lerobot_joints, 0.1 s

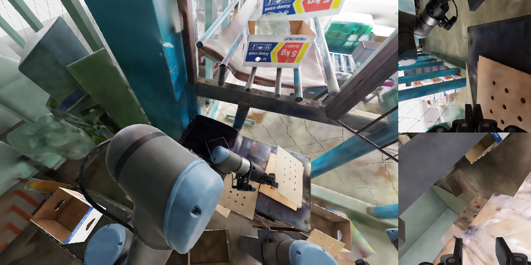R joints -170 -130 -122 -86 87 -48, -113 -511 -49, -21 90 -39, -60 -43 -67, 40. L joints -124 -125 -123 13 33 144, 253 -301 110, -23 -85 -47, 19 43 -88, 4. Camera 69 3 778, 56 7 -83, 8 -100 -4
{"right_j1.pos": -169.7, "right_j2.pos": -130.5, "right_j3.pos": -122.2, "right_j4.pos": -86.0, "right_j5.pos": 86.9, "right_j6.pos": -47.9, "right_grip.pos": 45, "left_j1.pos": -124.4, "left_j2.pos": -125.0, "left_j3.pos": -123.3, "left_j4.pos": 13.0, "left_j5.pos": 33.3, "left_j6.pos": 144.4, "left_grip.pos": 5}

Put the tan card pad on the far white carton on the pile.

{"right_j1.pos": -177.4, "right_j2.pos": -137.9, "right_j3.pos": -114.4, "right_j4.pos": -86.1, "right_j5.pos": 88.2, "right_j6.pos": -38.3, "right_grip.pos": 46, "left_j1.pos": -124.5, "left_j2.pos": -128.0, "left_j3.pos": -123.1, "left_j4.pos": 15.1, "left_j5.pos": 33.8, "left_j6.pos": 144.9, "left_grip.pos": 2}
